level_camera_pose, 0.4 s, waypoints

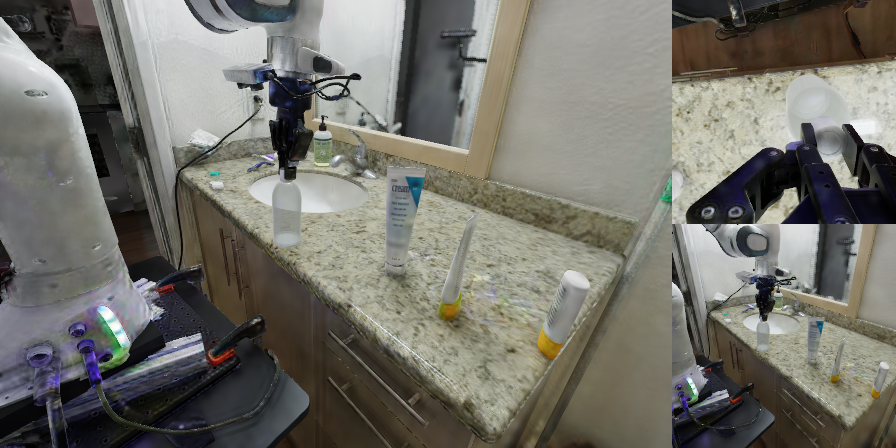R -90 174 579, -9 99 -6, -54 0 84, 26. Camera 330, 1 44 90, 100 -2 0
R478544395491599494446500584026

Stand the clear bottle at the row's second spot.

R479539396493600496446500584000
